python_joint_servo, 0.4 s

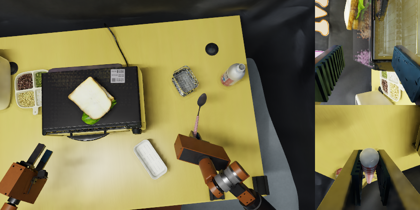R joints 144 -66 -139 -105 42 97 -117, 471 -188 187, 45 14 -88, 8 98 19, 13. L joints -40 -76 125 -141 64 30 31, 318 300 237, 93 -17 -32, -34 -10 -93, 51. Camera 427 -65 1100, 14 3 -99, 20 -98 0
right.servo_j([2.516, -1.155, -2.426, -1.830, 0.730, 1.700, -2.049])
right.gripper.move(0.013)
left.servo_j([-0.701, -1.320, 2.173, -2.456, 1.114, 0.522, 0.537])
left.gripper.move(0.051)

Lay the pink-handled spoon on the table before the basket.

right.servo_j([2.375, -1.170, -2.673, -1.820, 0.353, 1.540, -1.981])
right.gripper.move(0.006)
left.gripper.move(0.050)
